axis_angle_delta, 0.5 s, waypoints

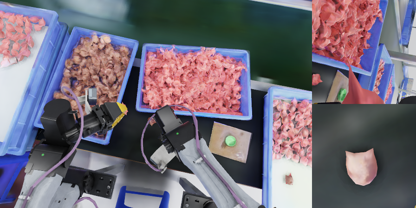R 198 -56 63, 0 -1 -100, 50 87 -1, 54. L 252 130 194, 62 -67 -40, 31 -26 91, 24. Camera 150 1 772, 24 5 -97, 21 -98 0

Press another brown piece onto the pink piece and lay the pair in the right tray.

right position: -0.3 -0.1 -4.2; rotation: 0.19 -0.15 0.97 1.6; gripper: 5.4
left position: 0.0 0.0 0.0; gripper: 2.1
